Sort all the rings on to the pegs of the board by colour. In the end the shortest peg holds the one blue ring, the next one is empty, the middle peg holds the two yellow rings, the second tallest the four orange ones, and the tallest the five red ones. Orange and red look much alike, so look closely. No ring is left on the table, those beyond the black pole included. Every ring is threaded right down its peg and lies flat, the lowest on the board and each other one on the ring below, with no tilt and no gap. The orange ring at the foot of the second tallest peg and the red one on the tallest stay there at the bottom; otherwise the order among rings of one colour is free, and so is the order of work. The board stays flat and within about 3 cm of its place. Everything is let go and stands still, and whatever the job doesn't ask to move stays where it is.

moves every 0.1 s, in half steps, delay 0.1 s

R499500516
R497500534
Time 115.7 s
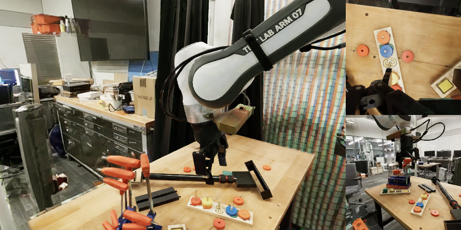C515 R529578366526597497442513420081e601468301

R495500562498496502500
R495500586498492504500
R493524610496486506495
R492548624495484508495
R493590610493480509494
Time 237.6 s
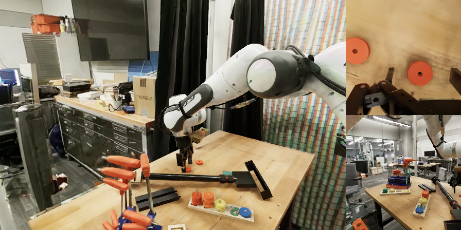C515 R515623452515599493458500409074e566508365

R498506506
R500504504
hold
hold
hold
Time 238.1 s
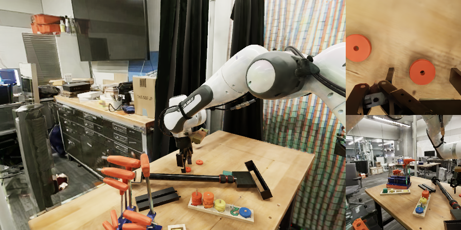C515 R515624453515599494460501409074e566508365

hold
hold
R498500498498500500460
R494500498498500500460
R494500498498500500460
R494500498498500500460
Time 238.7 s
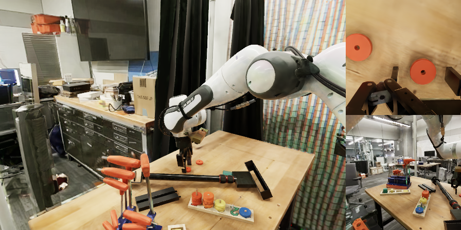C515 R515623453514599494460501408059e566508365

R496500496498500500460
R496500494498500500460
R496490494498500500463
R496480494498500500465
R496464494498500500465
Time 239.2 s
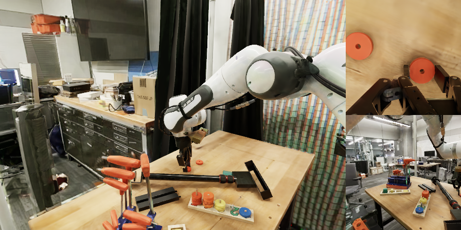C515 R515623454514599495460501408035e566508365

R499450492498500500465
R501426486
R504406480
R506386448498500500490
R509376416500500502490
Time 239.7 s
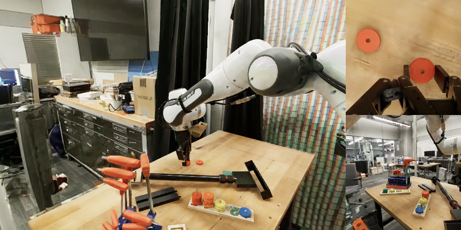C515 R514615455514599496460502408035e567505363

R515400361504498506490
R525426315505498508490
R531458286511500513490
R539480270513502513490
R550496259513502513490
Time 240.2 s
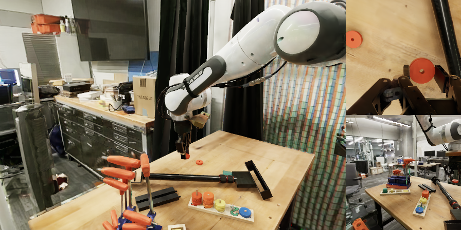C515 R511599438508600502464505407035e573487349

R558508254511504511490
R556512284509504511490
R551508320509506509490
R540510373507506507490
R531516412505508506490
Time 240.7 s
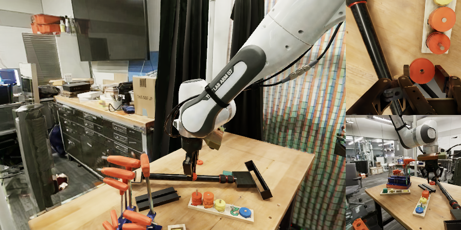C515 R516602403503600508467509406035e583473328

R524516450504508504490
R516518471502508504490
R512512481502506502490
R507508487502506502490
R507504489502506502490
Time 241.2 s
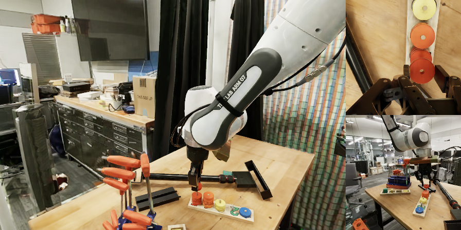C515 R518606396502600509466509406035e585471323

R505502490502506502490
R505502492502506502490
R505502492502506502490
R505502492502506502490
R507500493502506502490
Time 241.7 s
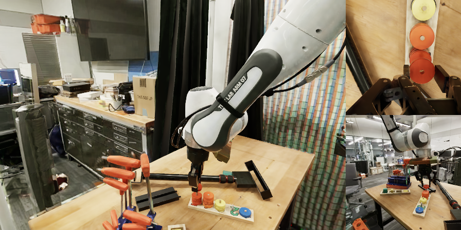C515 R518606396501600509466509407035e585471323

R505498492
R504494494
R502492496
R502492498
R502494498
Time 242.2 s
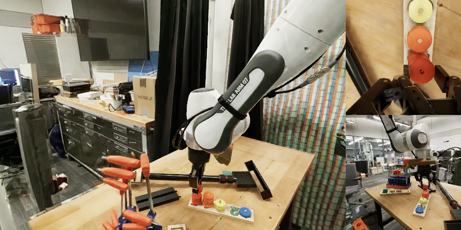C515 R519607395500600510463509408035e585471323

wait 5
R498504502
R500508504
R500510504
R500510504
R500512506
R498512506
R498512506
R495512508
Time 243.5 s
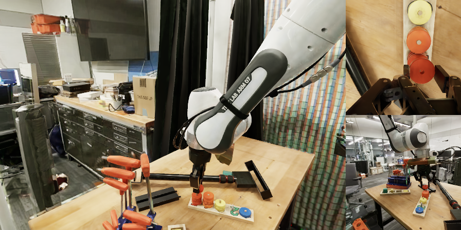C515 R520606394501599510463510407035e586471322

R495512508
R495512510
R493512509
R493508509
R493506511
R493504511
R495506512
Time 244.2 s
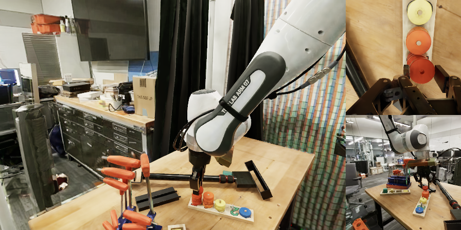C515 R519608394500599510464510407035e585471323

R495508512
R495508512
R495508512
R495508512
R495508512
R495508510
R497508508
R498508506
R500508502
